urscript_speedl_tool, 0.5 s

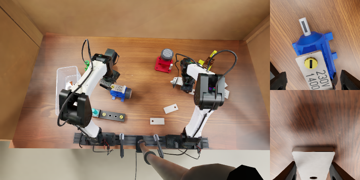R 346 916 357, 33 94 -13, 37 0 93, 40. L -144 795 344, 0 100 0, 49 0 87, 63. Camera 930, -1 93 36, 100 1 0

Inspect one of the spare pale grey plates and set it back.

speedl(in_tool([-0.013, 0.001, -0.064, 0.06, 0.10, 0.12]), a=5) # right
rq_move(176) # right
speedl(in_tool([-0.036, 0.087, 0.012, -0.35, -0.16, 0.00]), a=5) # left
rq_move(84) # left
